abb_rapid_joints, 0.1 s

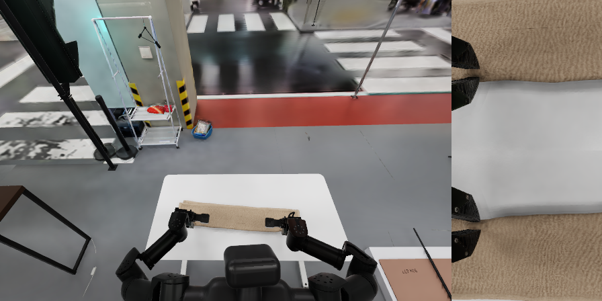R joints -38 -53 65 -121 28 66 63, 424 -253 43, 25 -2 -97, 96 -7 25, 9. L joints -27 53 -44 -107 -36 35 -71, 463 296 32, 24 -2 -97, -97 8 -24, 9. Camera -81 43 1281, 68 4 -73, 2 -100 -3
T_ROB_R: MoveAbsJ [-37.8,-52.9,65.2,-120.6,28.0,65.6,63.1], vmax, fine, tool0;
T_ROB_R: g_MoveTo 9.2;
T_ROB_L: MoveAbsJ [-26.9,52.8,-44.1,-106.9,-35.6,34.6,-70.8], vmax, fine, tool0;
T_ROB_L: g_MoveTo 9.2;

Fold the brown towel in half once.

T_ROB_R: MoveAbsJ [-36.6,-54.7,65.7,-124.9,28.4,68.4,64.3], vmax, fine, tool0;
T_ROB_R: g_MoveTo 0.0;
T_ROB_L: MoveAbsJ [-24.5,55.4,-42.9,-111.5,-34.8,36.5,-71.8], vmax, fine, tool0;
T_ROB_L: g_MoveTo 0.0;
